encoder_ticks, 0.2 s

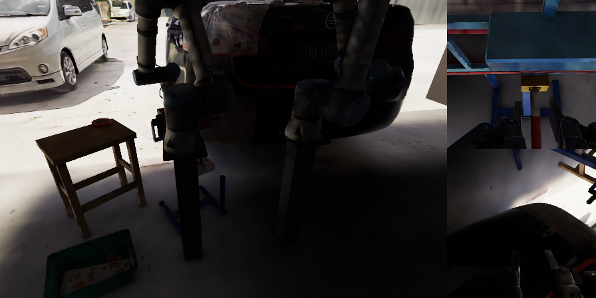R joints -154 -96 -144 -56 139 110, 174 -450 665, 55 59 -59, -11 75 65, 27. L joints -70 -122 -119 -64 89 177, 374 242 516, -53 -22 -82, -38 92 0, 30. Camera -888 276 1096, 85 -18 -49, -20 -98 0
293,957,413,1406,3628,3301,27,1253,656,696,1324,3058,4067,30

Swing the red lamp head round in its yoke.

293,957,413,1406,3628,3301,26,1254,663,710,1303,3058,4067,30
